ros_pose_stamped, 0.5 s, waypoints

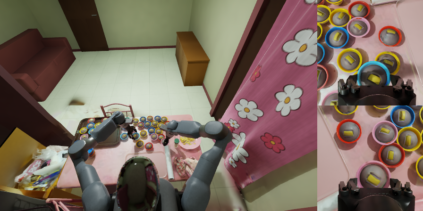R 485 -139 82, 9 16 -98, 90 -44 1, 71. L 562 137 85, -7 -34 -94, -98 19 0, 74. Camera -81 -64 1206, 67 -2 -74, -5 -100 -2
right_pose: {position: {x: 0.4849, y: -0.1391, z: 0.0821}, orientation: {x: -0.846, y: -0.525, z: -0.080, w: 0.044}}
right_gripper: {position: 0.0710}
left_pose: {position: {x: 0.5622, y: 0.1367, z: 0.0853}, orientation: {x: 0.628, y: -0.758, z: 0.113, w: 0.136}}
left_gripper: {position: 0.0741}

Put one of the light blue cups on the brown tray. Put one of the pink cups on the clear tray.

right_pose: {position: {x: 0.3462, y: -0.0658, z: 0.0757}, orientation: {x: -0.872, y: -0.481, z: -0.076, w: 0.041}}
right_gripper: {position: 0.0681}
left_pose: {position: {x: 0.5755, y: 0.3027, z: 0.0866}, orientation: {x: 0.706, y: -0.686, z: 0.128, w: 0.120}}
left_gripper: {position: 0.0712}
